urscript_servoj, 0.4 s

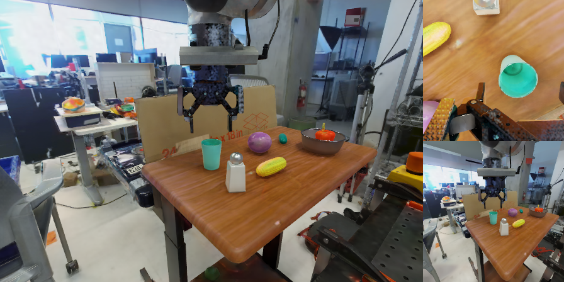R joints 25 31 -11 -104 7 133 40, 627 164 93, -1 0 -100, 50 87 -1, 84. Camera 243 435 238, 77 -55 -34, -58 -81 0
servoj([0.4292, 0.5387, -0.1917, -1.8102, 0.1242, 2.3198, 0.6963])
rq_move(13)

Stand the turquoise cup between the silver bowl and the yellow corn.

servoj([0.4237, 0.5926, -0.1848, -1.8134, 0.1361, 2.3763, 0.6905])
rq_move(11)
